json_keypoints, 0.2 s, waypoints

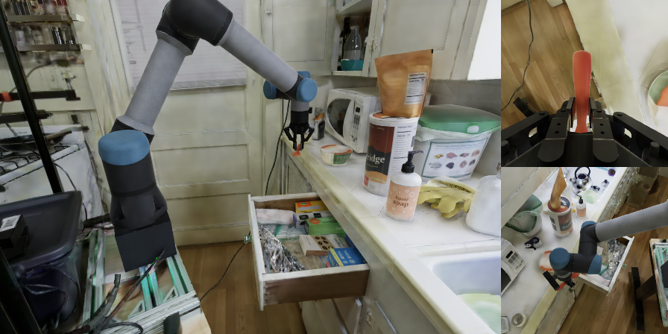R 663 120 66, 1 0 -100, 70 -71 0, 17. Camera 11 -694 384, 42 83 -37, 88 -47 -4
{"arm": {"points": [661.9, 119.3, 185.6, 649.6, 133.0, 65.6, 675.4, 106.9, 65.6]}}

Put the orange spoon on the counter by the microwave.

{"arm": {"points": [737.7, 130.6, 176.3, 729.8, 138.0, 56.3, 743.7, 123.6, 56.2]}}
